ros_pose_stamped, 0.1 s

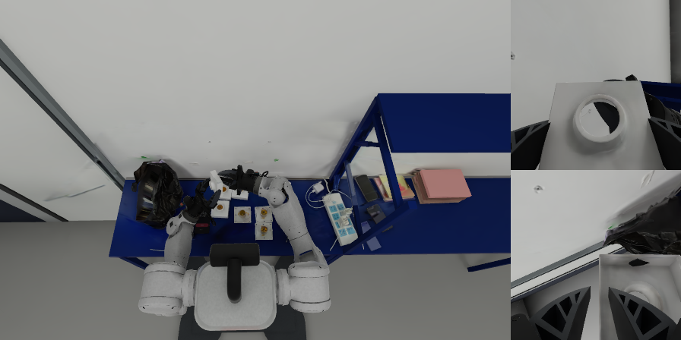R 447 84 320, 32 94 -10, -42 4 -91, 18. L 429 105 279, 56 -63 53, -83 -43 36, 86. Camera -81 -33 1395, 46 -3 -89, -2 -100 2
right_pose: {position: {x: 0.4467, y: 0.0835, z: 0.3202}, orientation: {x: -0.691, y: 0.271, z: 0.033, w: 0.670}}
right_gripper: {position: 0.0178}
left_pose: {position: {x: 0.4292, y: 0.1053, z: 0.2790}, orientation: {x: 0.473, y: -0.095, z: 0.702, w: 0.523}}
left_gripper: {position: 0.0856}

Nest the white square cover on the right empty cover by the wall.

right_pose: {position: {x: 0.4490, y: 0.0893, z: 0.3190}, orientation: {x: -0.692, y: 0.271, z: 0.033, w: 0.668}}
left_pose: {position: {x: 0.4293, y: 0.1055, z: 0.2790}, orientation: {x: 0.473, y: -0.096, z: 0.702, w: 0.524}}
left_gripper: {position: 0.0450}
